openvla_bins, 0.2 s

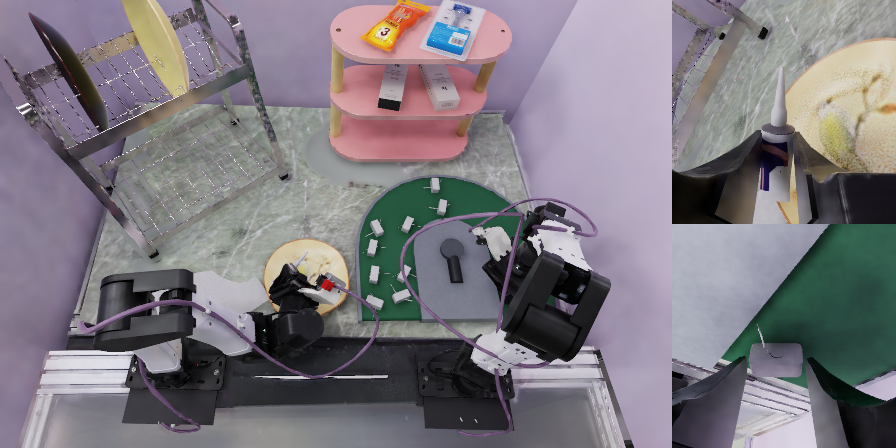R 409 160 980, -4 50 86, 79 -51 34, 49. L -96 105 948, 13 -76 63, 71 51 48, 26. Camera 962, 3 -50 -87

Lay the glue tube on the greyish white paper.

128 123 120 128 128 128 142 128 128 128 128 128 128 0
